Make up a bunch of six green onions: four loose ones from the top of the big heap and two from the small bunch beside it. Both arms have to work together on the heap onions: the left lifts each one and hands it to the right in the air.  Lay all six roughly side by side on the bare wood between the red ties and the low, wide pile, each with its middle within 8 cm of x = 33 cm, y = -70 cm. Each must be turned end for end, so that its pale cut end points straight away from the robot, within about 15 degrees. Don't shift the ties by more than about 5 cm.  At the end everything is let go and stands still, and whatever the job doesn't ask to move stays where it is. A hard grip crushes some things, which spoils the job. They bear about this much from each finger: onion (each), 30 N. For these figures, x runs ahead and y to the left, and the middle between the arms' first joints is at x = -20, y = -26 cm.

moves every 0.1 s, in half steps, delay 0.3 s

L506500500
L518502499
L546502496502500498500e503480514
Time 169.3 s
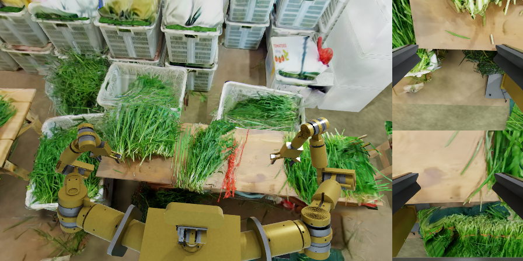C560 R631816378502600497599498488091e660763340 L387815380499600501600501493092e350768356

L574500492e516474525
L596498492506502501500
L622500492508504499500
L638500489506506498500e592482551
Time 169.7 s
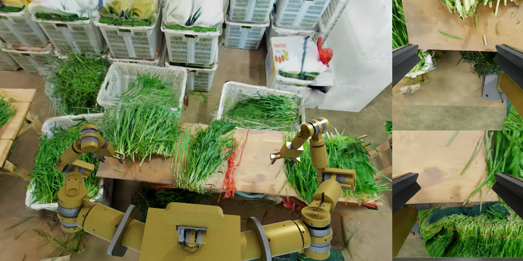C560 R631816378502600497599498488091e660763340 L394815379499600502600501495092e354766359

L642502488506506498500e598474548
L635508505508504499500
L640518513506504500500
L642528524506504498500
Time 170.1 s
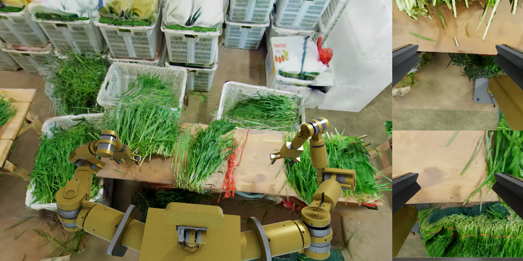C560 R631816378502600497599498488091e660763340 L420815378499600508600501494092e371764367

L641536536506504498500
L638542539504504500500
L636542541506502500500
L614536539
